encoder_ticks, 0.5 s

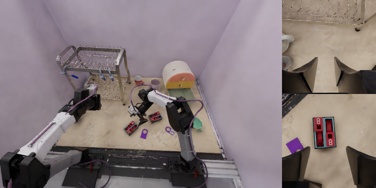R joints 35 123 94 -67 -54 -103, 256 17 77, -52 62 -59, 73 68 8, 86. L joints -7 64 48 -25 -5 -4, 318 277 167, 75 -1 -66, -1 -100 0, 38. Camera -91 -47 801, 63 4 -78, 4 -100 -1
2443,3443,3112,1290,1438,881,86,1973,2775,2598,1762,1995,2003,38

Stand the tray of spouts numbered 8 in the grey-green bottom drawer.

2473,3508,3171,1204,1439,834,86,1973,2775,2598,1762,1995,2003,38
